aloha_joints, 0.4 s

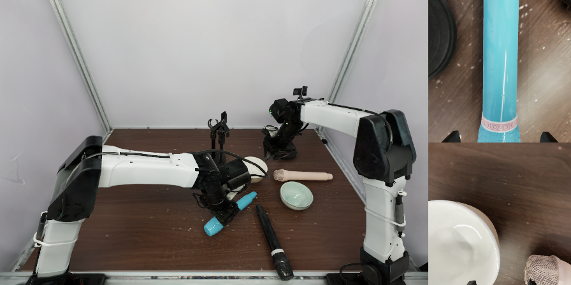R joints 21 118 101 -61 -10 8, 406 -214 104, 13 22 -97, 25 -95 -18, 40. L joints -68 121 96 -51 -5 -19, 189 -22 65, 18 -19 -97, -75 -67 -1, 65. Camera -172 6 645, 78 0 -63, 0 -100 0
[-1.186, 2.109, 1.674, -0.887, -0.096, -0.328, 0.70, 0.371, 2.067, 1.764, -1.068, -0.171, 0.142, 0.43]

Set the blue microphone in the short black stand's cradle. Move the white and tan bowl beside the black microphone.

[-1.173, 2.192, 1.641, -0.739, -0.089, -0.323, 0.69, 0.398, 2.134, 1.673, -0.900, -0.167, 0.172, 0.43]
